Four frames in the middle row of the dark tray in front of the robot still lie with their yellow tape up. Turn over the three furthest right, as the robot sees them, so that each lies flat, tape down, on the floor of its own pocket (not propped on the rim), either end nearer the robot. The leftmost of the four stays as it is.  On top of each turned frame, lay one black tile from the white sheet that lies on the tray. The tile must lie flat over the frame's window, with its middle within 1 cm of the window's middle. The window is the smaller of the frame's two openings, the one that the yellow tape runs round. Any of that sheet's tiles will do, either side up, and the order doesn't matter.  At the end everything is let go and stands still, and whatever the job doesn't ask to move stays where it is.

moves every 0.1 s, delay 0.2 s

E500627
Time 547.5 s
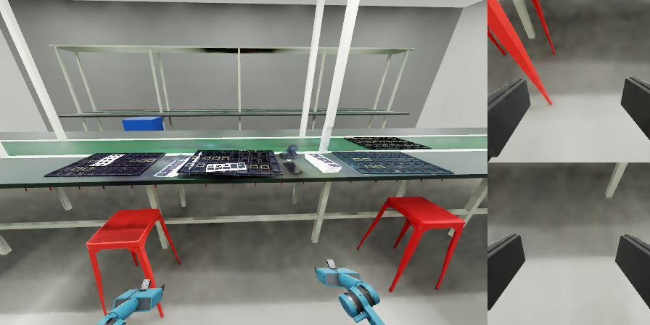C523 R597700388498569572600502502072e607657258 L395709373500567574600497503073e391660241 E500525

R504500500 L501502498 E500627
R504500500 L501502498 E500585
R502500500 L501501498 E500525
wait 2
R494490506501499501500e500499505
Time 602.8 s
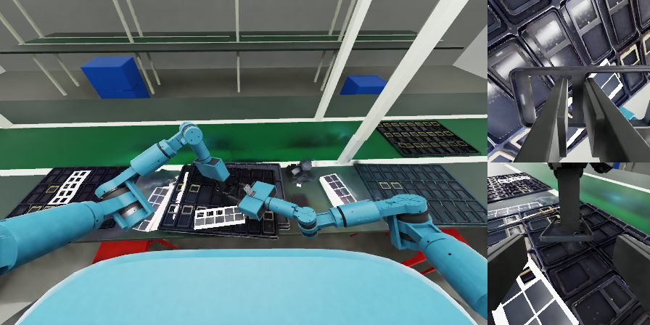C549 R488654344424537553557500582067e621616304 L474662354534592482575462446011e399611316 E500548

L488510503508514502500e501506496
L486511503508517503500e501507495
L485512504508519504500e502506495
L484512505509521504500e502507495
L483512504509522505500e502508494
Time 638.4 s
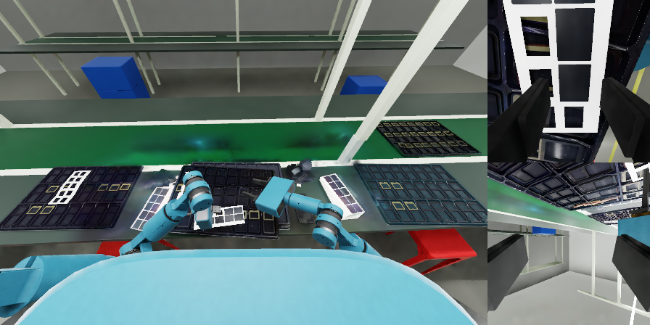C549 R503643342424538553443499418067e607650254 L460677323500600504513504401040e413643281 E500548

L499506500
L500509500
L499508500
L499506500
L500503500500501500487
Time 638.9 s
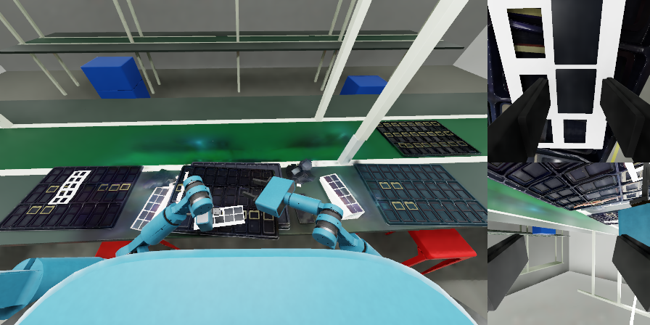C549 R503643342424538553443499418067e607650254 L460682323501600505513505401040e410645279 E500548

L500500500500501500487
L500499500500500500493
hold
hold
hold
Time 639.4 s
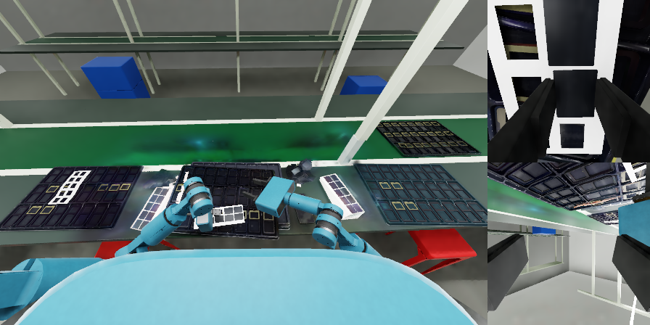C549 R503643342424538553443499418067e607650254 L459683324501600505512505401030e410645279 E500548

L500494500500500500506
L500489500
L500486500
L500485500
L501486501
L501486501
L501491500
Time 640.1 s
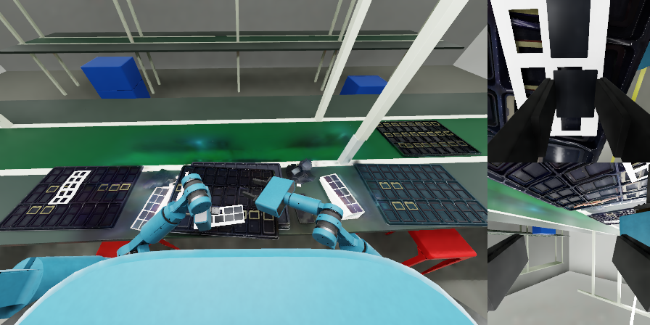C549 R503643342424538553443499418067e607650254 L459677323500600505511504401030e411644280 E500548

L501497500
hold
hold
L500501505500502501500e499497505
L499504520500505502500e494490517
L497507539499508503500e489481532
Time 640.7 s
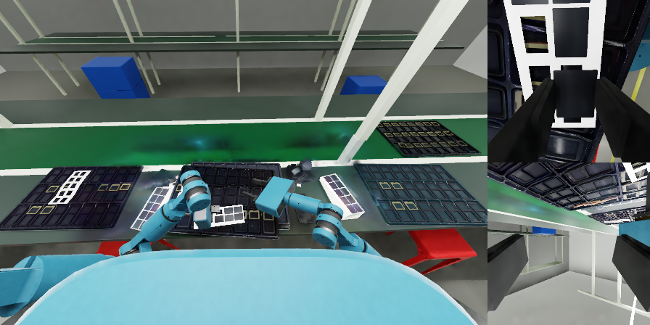C549 R503643342424538553443499418067e607650254 L459675323500600505511504401030e412642283 E500548

L492507554498510503500e484472542
L487504563498509502500e482465546
L482500565499506500500e481461545
L479495560499503499500e482462539
L481493549499502498500e486467530
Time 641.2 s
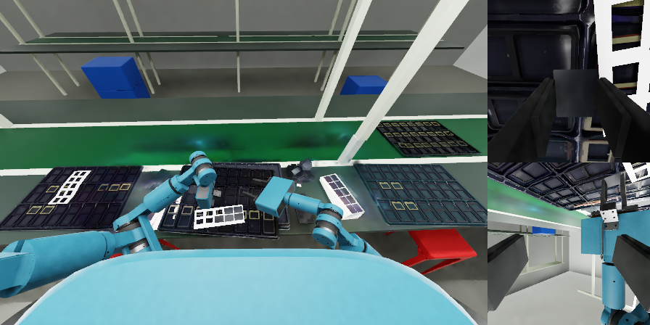C549 R503643342424538553443499418067e607650254 L457678347498600501495501400030e407630299 E500548

L488493531e492478518
L494496512e497491507
L499499503
hold
hold
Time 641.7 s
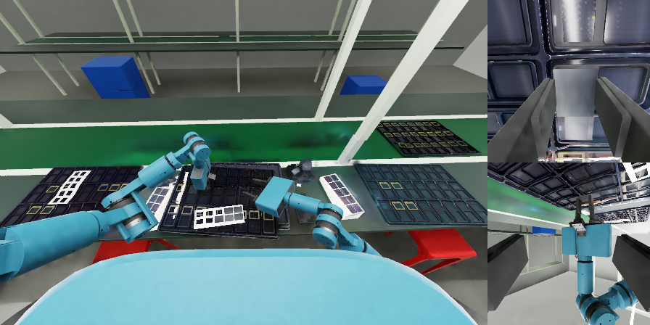C549 R503643342424538553443499418067e607650254 L451676365500600501492501400030e401618311 E500548

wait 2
L498503500e499501499
L495510500e497504496
L495512500e497505496
L497506499e498502498
hold
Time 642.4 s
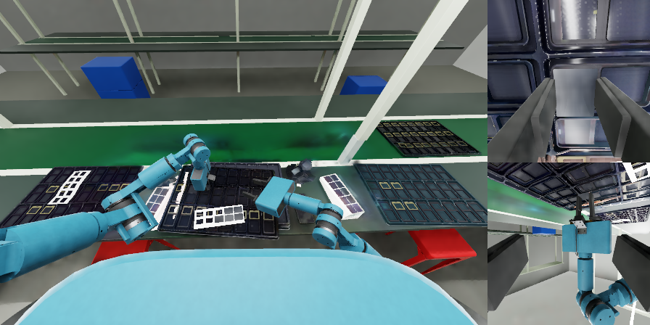C549 R503643342424538553443499418067e607650254 L450678365500600501492501400030e401619310 E500548

hold
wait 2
L500504499
L499508498
L498508498
L499507498
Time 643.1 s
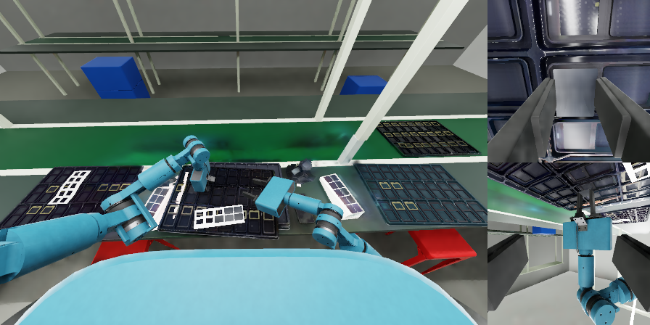C549 R503643342424538553443499418067e607650254 L449680364501600501492501400030e400620310 E500548

L499505499
L499504500
L500502500500499500514
L500500500500499500510
L500493500
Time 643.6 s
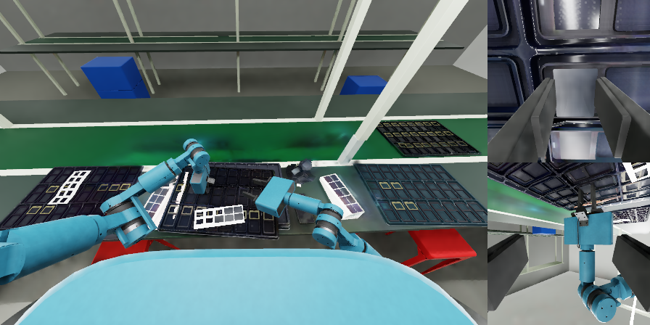C549 R503643342424538553443499418067e607650254 L449683364501600501492501400033e400621309 E500548

L500488500
L500486500
L500486500
L500486501
L500485501
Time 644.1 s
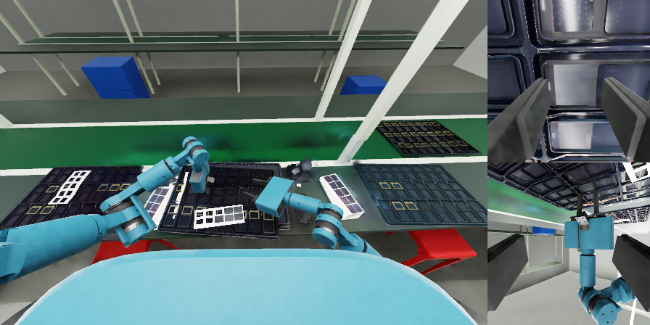C549 R503643342424538553443499418067e607650254 L449679363500600501492501400040e400621309 E500548

L500491500
L501498500
hold
hold
L505502491e504505496
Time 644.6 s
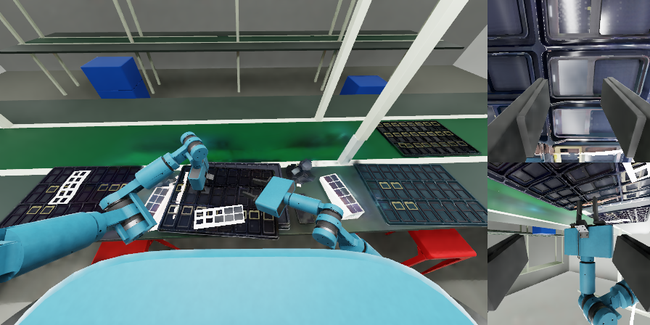C549 R503643342424538553443499418067e607650254 L449675364500600501492501400040e401620309 E500548

L520506468500498502500e516519483
L536509442501496503500e530534468
L546505426502493501500e538541455
L544498423502490498500e539538449
L535492435502490496500e533529454
L522492458501493496500e522517469
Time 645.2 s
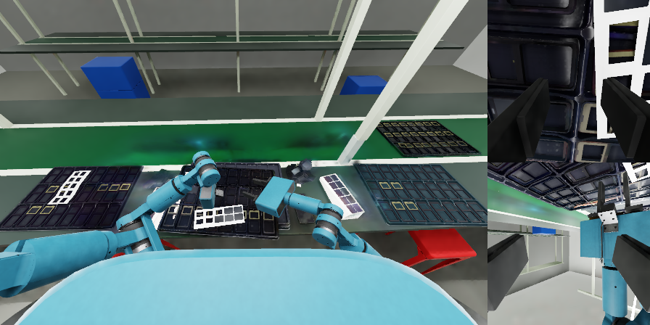C549 R503643342424538553443499418067e607650254 L462676340497600503503504400040e411632297 E500548

L510497482500497498500e509506487
L502500496
hold
hold
hold
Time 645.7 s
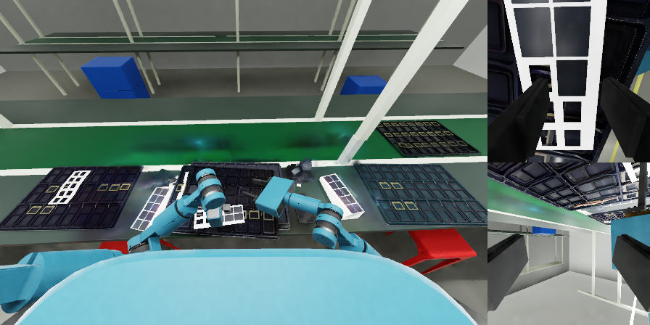C549 R503643342424538553443499418067e607650254 L470675325500600504512504401040e419640285 E500548

L500505501
L500510501
L499512501
L499513501
L499507500
L499506500499501501500
L500509500
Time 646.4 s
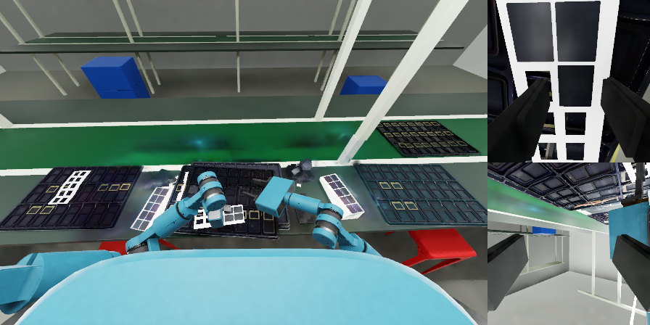C549 R503643342424538553443499418067e607650254 L470679326501600505512505401040e417641284 E500548

L500506500
L499503500
L500504500
L500503500500500500486
L499501500500500500486
